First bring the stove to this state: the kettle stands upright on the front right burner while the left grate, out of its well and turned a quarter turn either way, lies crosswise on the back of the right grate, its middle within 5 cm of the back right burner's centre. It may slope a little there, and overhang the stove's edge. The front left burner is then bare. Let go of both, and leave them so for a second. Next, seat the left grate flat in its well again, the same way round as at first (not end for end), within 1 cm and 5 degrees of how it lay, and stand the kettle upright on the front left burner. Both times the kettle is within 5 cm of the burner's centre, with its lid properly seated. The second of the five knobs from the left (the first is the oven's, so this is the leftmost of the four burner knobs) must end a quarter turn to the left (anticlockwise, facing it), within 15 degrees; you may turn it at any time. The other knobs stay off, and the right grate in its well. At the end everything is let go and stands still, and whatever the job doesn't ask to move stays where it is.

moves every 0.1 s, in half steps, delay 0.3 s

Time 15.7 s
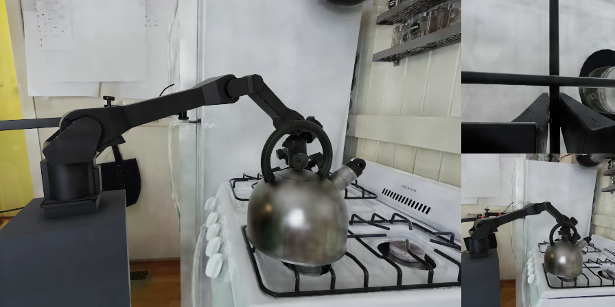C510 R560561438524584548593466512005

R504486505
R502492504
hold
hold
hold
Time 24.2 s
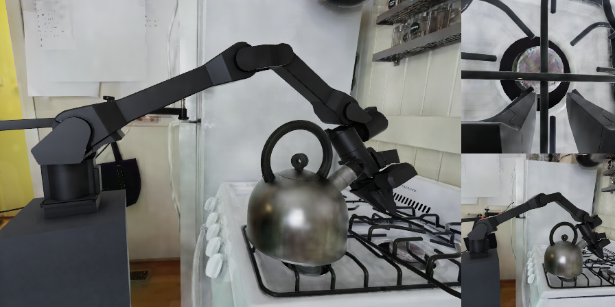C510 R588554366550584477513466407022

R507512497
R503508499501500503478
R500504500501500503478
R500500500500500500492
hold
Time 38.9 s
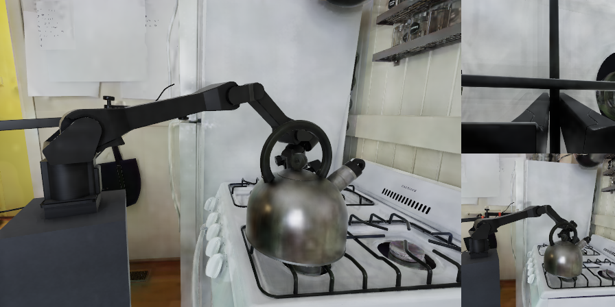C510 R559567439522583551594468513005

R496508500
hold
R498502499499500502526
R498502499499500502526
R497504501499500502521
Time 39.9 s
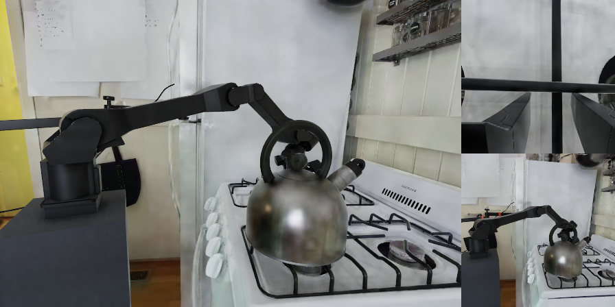C510 R558567440521584551594468513029

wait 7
R496488491500502500500
R493476481
R482456460502510501500
R479440444503518502500
R471432422506528506500
R468424411506534506500
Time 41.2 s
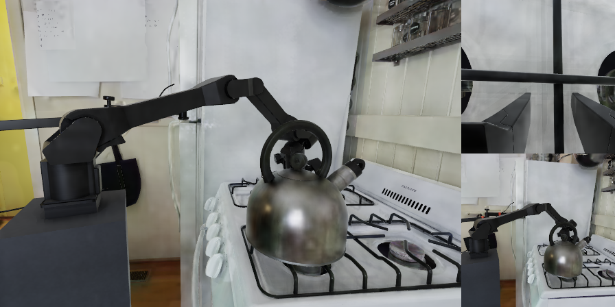C510 R556563436522584550594469511029

R464422407506538509500
R463420408507538507500
R464418411508538505500
R466416412508540505500
R466414415507538507507
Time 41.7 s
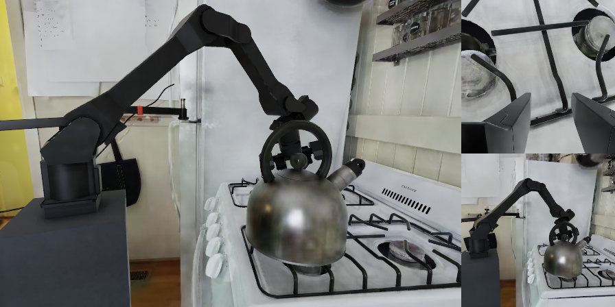C510 R549543415532583546595474481029

R466412415508538505507
R463416413510540506505
R463418413510542506500
R462424407512546507500
R463428405513548506500
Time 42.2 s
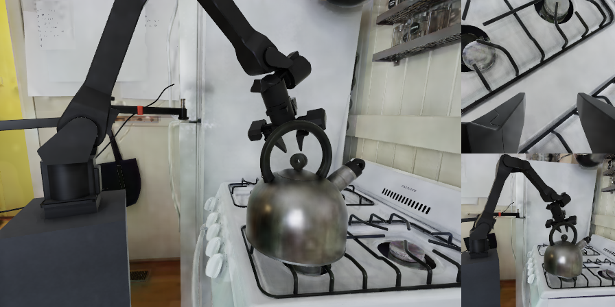C510 R540520394543581540584481449037

R465440402514550504505
R468448401514550504505
R469464407513550506505
R471472411512548503500
R476486426511542502500
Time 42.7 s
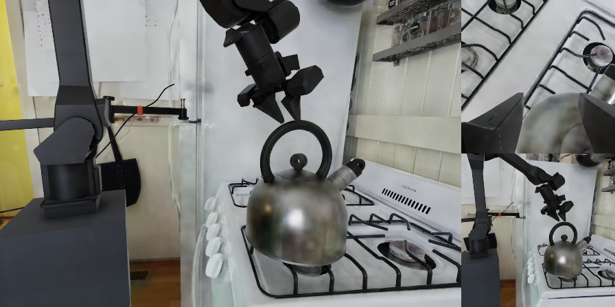C510 R532504372553580529559490420041

R482492439509534501500
R487496461506524502500
R491496473504516500500
R496500488503508499500
R499500494
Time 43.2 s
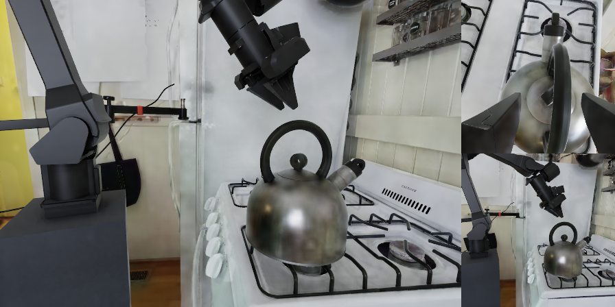C510 R526498354560579516527499404044

hold
hold
hold
R508512503
R518522502
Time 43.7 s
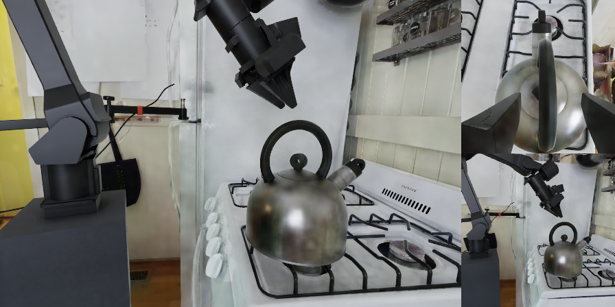C510 R526498351561578514522500402044

R528540504
R536548506
R531540508
R520528506
R512518503
R508514503
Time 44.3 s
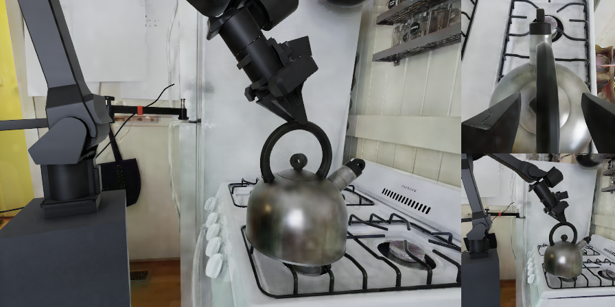C510 R531506352561578513521500402044

R504506500500498500460
R500502500500498500460
R500500500500500500471
R500502500500500500488
R501500498500500500488
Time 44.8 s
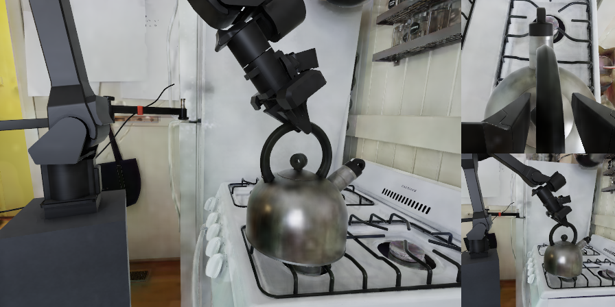C510 R534509353561578514522500402021

R500502500500500500488
R500500500
hold
hold
hold
hold
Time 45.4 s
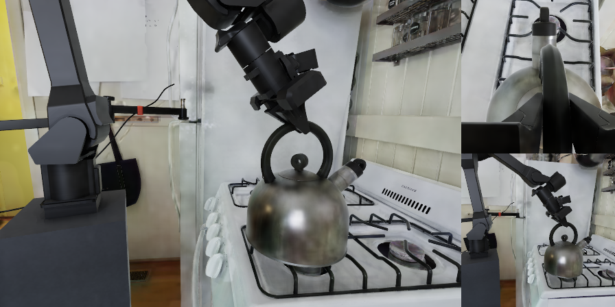C510 R534509353561578514522501403013

R502492501
R501484503
R501474506
R504468509
R505466515
R504470517
R501480513
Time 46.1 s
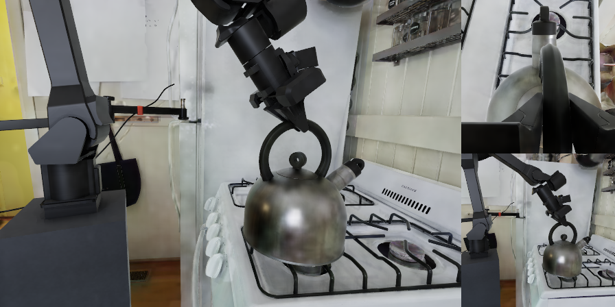C510 R534507353559580514522500403013

R504482509
R503488507
R504490505
R503492502
R503492502
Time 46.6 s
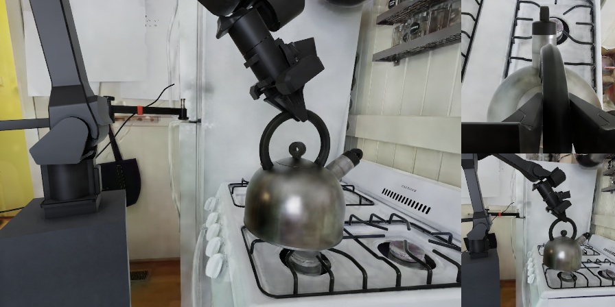C510 R534504356559579514522500403013

R503492502
R502494501
R500496500
R500496500
hold
hold
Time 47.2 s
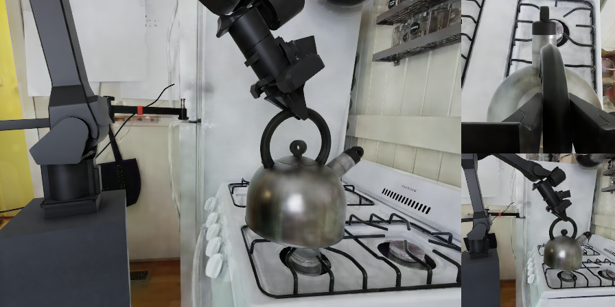C510 R534503356560579514522500403013

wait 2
R503506495
R504514490
R502524489
R498530492
R498526496
R498522499
R500516500
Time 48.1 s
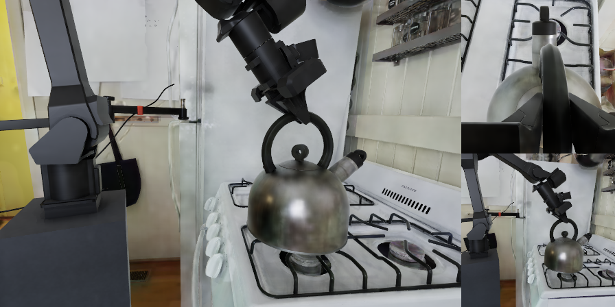C510 R534506354560579513522500402013

R500514500
R498508499
R497506501
R497506501
R497506498
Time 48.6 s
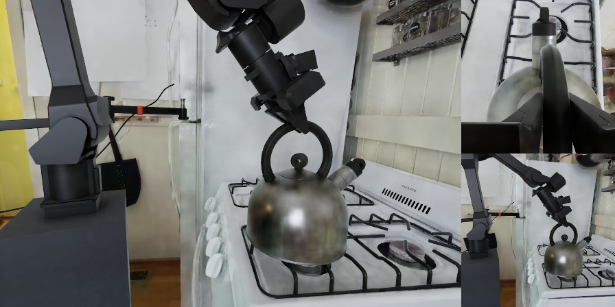C510 R534509354561578514522500402013

R498506499
R498504499
R497504501
R498504499
R497504501
hold
hold
R498502499499500502530
R500502500499500502530
R500500500500500500526
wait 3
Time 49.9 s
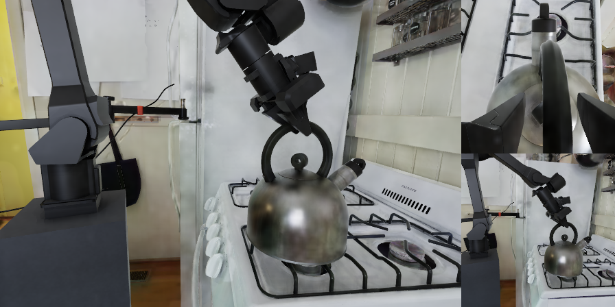C510 R534510354560579514522500402041

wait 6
R494488498
R486474496499498502500
R493462503493488503500
R505458508490480505500
R522468521485468505500
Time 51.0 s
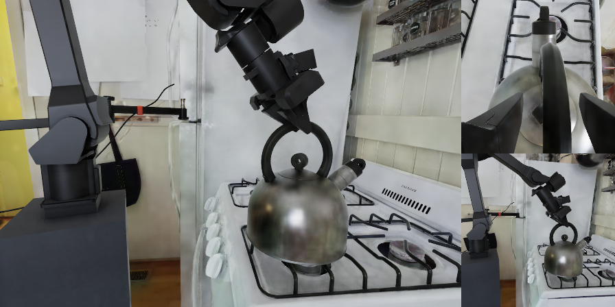C510 R533507354560578514522500403041

R532480532482460505500
R532502546481454507500
R529518551483452508500
R518538561485450509500
R510548566486450508500
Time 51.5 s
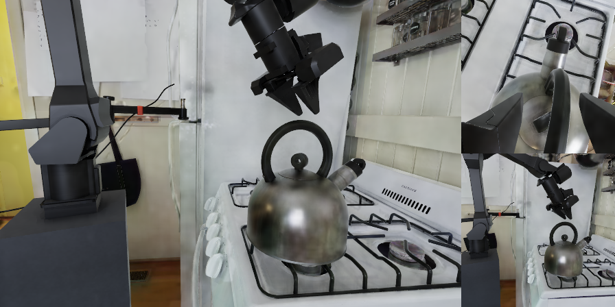C510 R538501359553583519545491411041

R498564570486450508500
R493570574489450507500
R488576575490450508500
R487580577490448508500
R485584576490448508500
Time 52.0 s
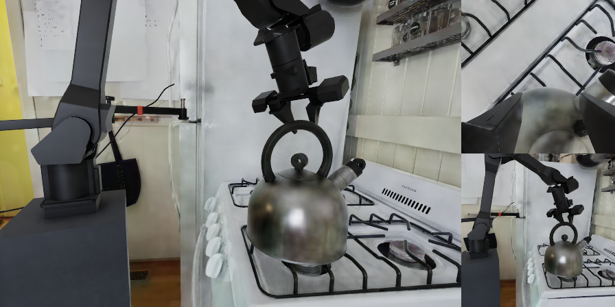C510 R540514376534589529582487444041

R485586576491450506500
R486588574493450507500
R489590574495448508500
R490588572495448508500
R491588567495452508500
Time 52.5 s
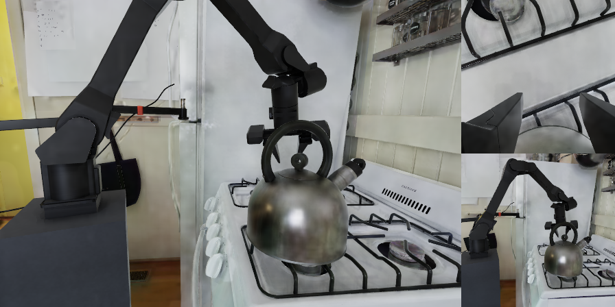C510 R537536395514593533599490486041

R491572558497460508500
R495560549498466506500
R499540532500476504500
R498528522501484503500
R498514511501492503500
